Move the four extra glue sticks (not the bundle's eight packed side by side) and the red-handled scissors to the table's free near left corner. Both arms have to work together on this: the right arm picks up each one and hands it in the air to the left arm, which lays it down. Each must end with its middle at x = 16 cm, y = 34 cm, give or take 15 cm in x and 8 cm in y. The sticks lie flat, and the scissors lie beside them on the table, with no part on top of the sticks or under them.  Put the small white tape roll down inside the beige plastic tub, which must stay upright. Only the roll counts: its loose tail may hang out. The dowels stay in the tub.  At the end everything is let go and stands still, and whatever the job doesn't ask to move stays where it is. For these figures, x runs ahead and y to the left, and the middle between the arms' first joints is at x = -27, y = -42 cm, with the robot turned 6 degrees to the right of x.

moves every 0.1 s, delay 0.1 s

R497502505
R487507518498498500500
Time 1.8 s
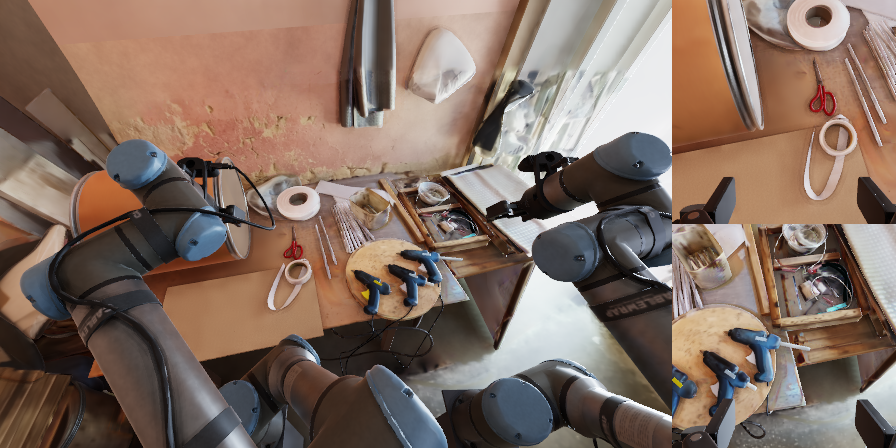C546 R608627371498588547600501504088 L427627368500588547600500501088

R472515537496496500500
R456525555494494500500
R442537567493493499500
R430549572492492499500
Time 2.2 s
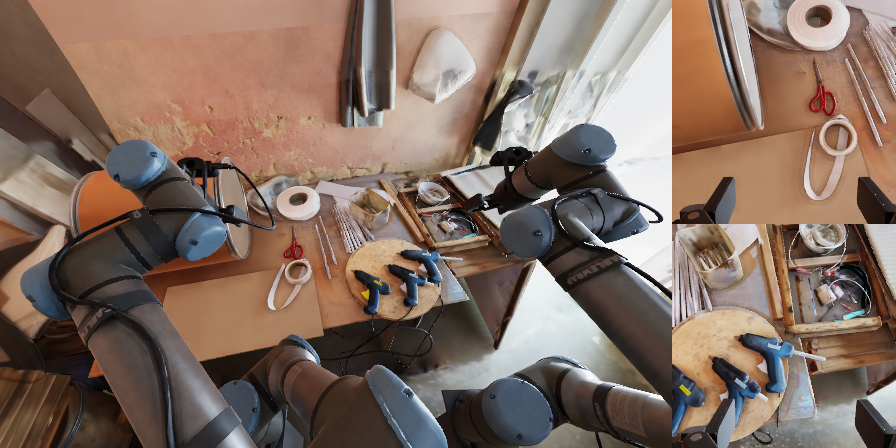C546 R597634385496591542600501509088 L427627368500588547600500501088

R422561571491491499500
R418570565491491499500
R418577556492492498500
R423577545493493498500
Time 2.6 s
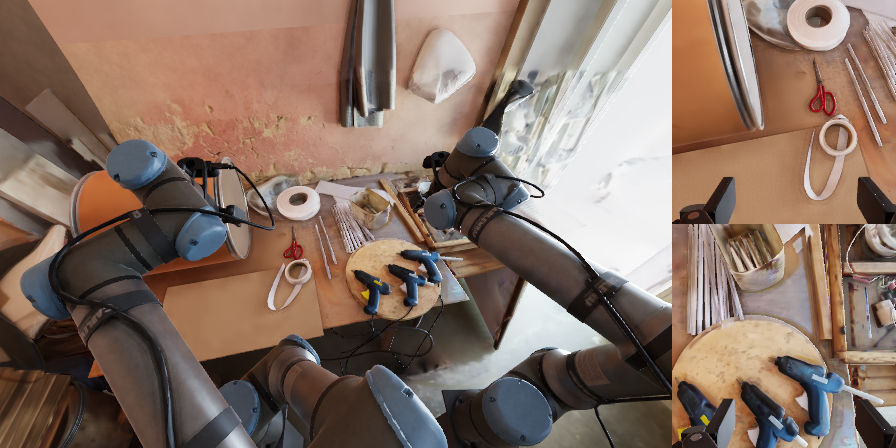C546 R569656409493595531598500519088 L427627368500588547600500501088

R434571533494493498500
R450558523495495498500
R468538512497497499500
R485517506
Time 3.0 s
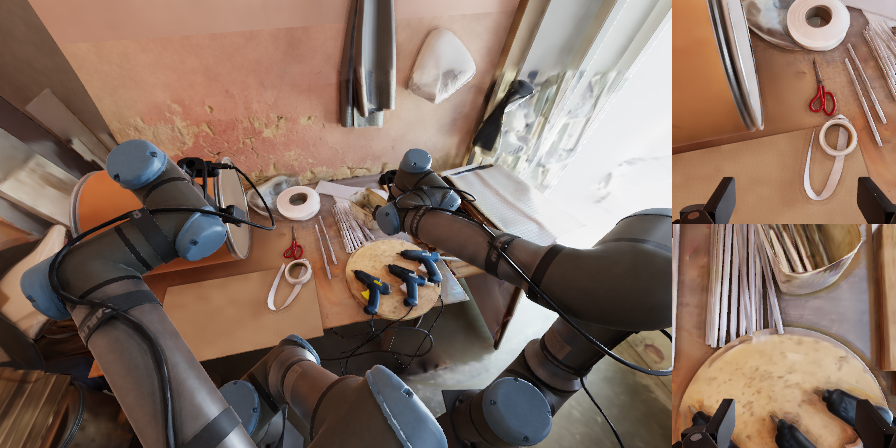C546 R547681420494597524596499527088 L427627368500588547600500501088

R496503502
hold
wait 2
R491506505498499500500
R470523516494499499500
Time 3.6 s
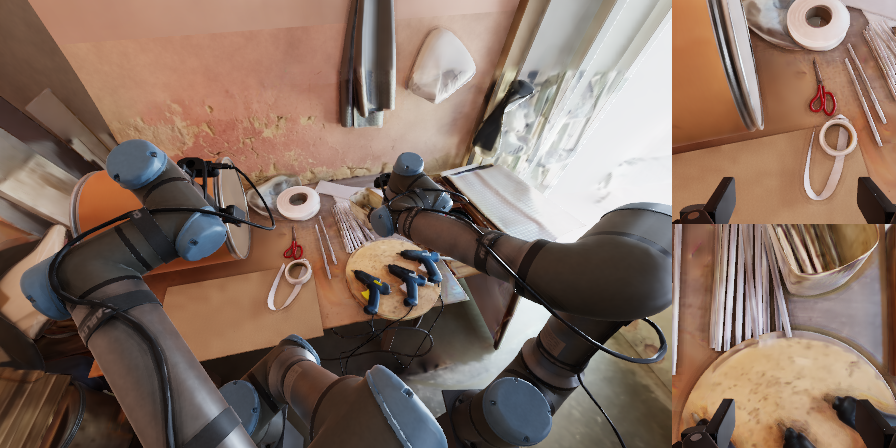C546 R544683421494597523596500527088 L427627368500588547600500501088

R445547528489499497500
R430565532487500496500
R434569526487500496500
R453553516491501497500
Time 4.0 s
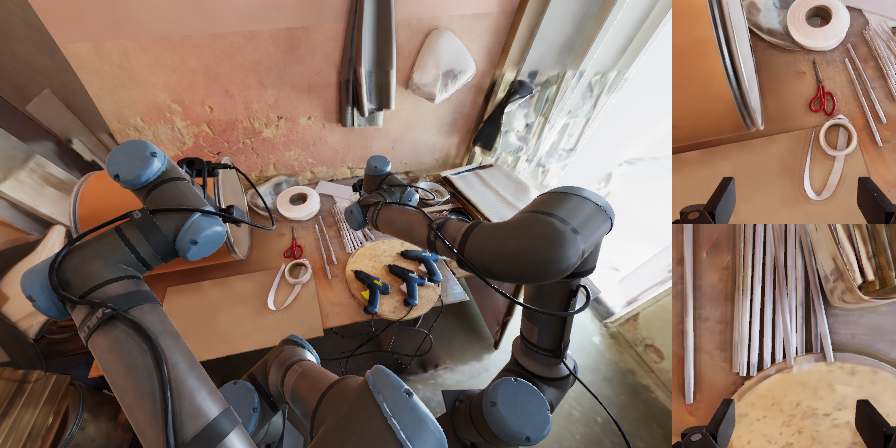C546 R525700430497599511596500528088 L427627368500588547600500501088

R478527506496500499500
R494508501
hold
hold
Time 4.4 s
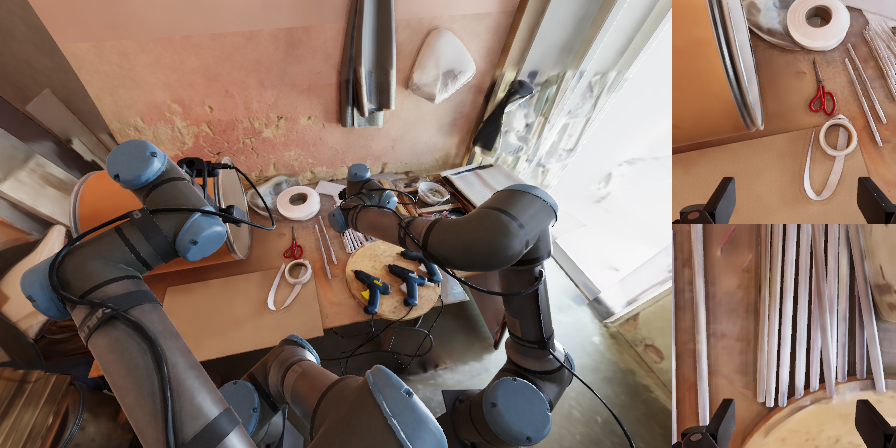C546 R516710433499600505596500528088 L427627368500588547600500501088

hold
R503502503499499500460 L500500500500500500460
R506506505499498500460 L500500500500500500460
R506506505499498499460 L500500500500500500460
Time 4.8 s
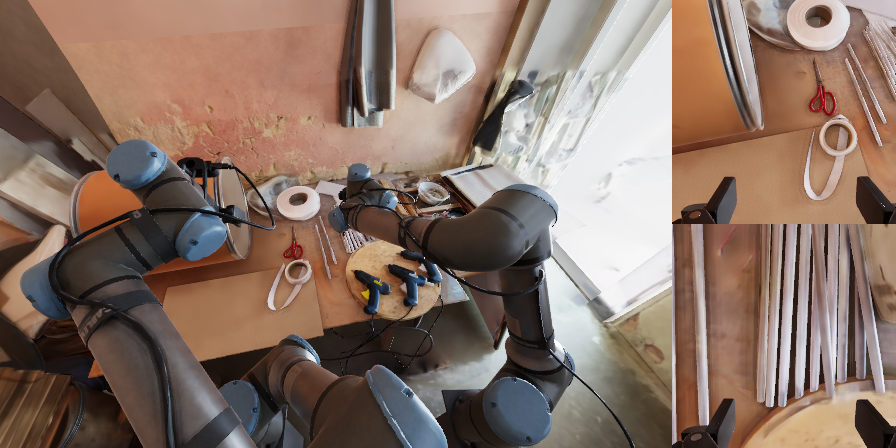C546 R517710433499600505596500529080 L427627368500588547600500501078

R506507504499498499460 L500500500500500500460
R506507505499497499463 L500500500500500500474
R506508505499497500473 L500500500500500500480
R506507505499497500483 L500500500500500500494
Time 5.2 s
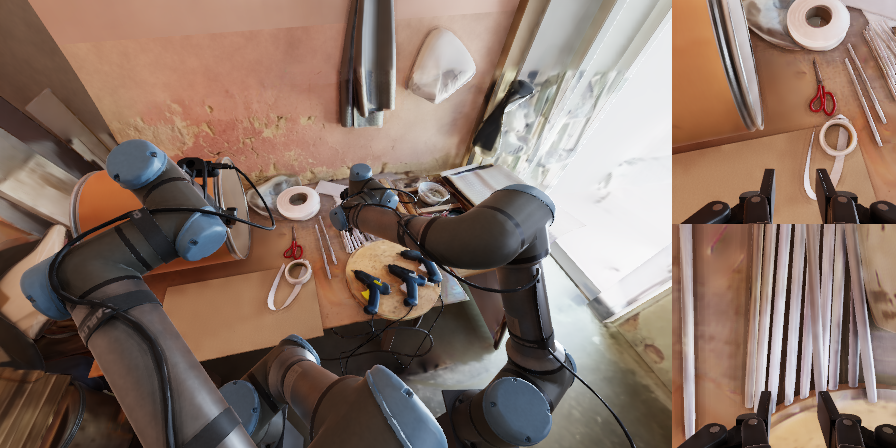C546 R519713435499600503595499532031 L427627368500588547600500501030

R505506504
R505506505499498499500
R504506503
R505506504499498499500
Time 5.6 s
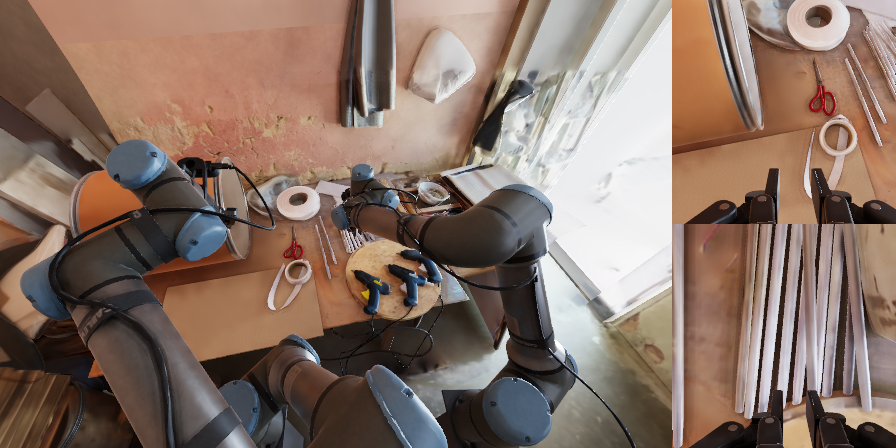C546 R521714437500600502594500534021 L427627368500588547600500501027

R505505503
R504505503499498500500
R503504502
R503505502
